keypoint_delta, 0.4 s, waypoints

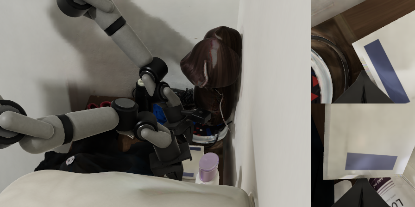R 62 869 851, 31 94 -12, 95 -30 11, 0. L 96 913 1043, 38 87 -31, -58 -4 -82, 0. Camera 934, 0 59 81, 100 0 0

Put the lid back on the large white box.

R500514495501502512501502512 L495503484497505511498503510
